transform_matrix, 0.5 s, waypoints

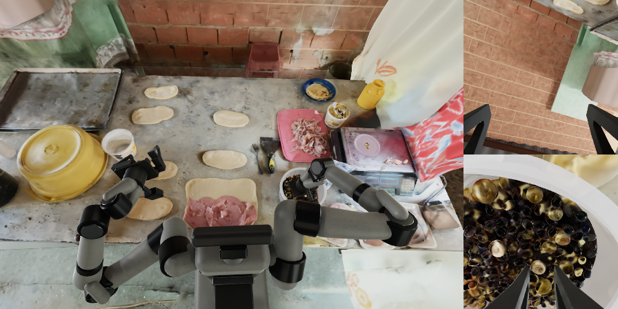R 269 -292 84, 6 4 -100, -29 96 2, 22. L 275 255 445, 94 -1 -34, -11 94 -33, 89. Camera -133 16 1102, 51 -3 -86, -5 -100 1
right matrix: -0.957 -0.286 0.055 0.269 -0.284 0.958 0.036 -0.292 -0.063 0.019 -0.998 0.084; gripper: 0.022
left matrix: -0.324 -0.109 0.940 0.275 -0.345 0.939 -0.010 0.255 -0.881 -0.327 -0.342 0.445; gripper: 0.089

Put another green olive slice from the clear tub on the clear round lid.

right matrix: -0.958 -0.280 0.057 0.271 -0.279 0.960 0.031 -0.293 -0.063 0.014 -0.998 0.074
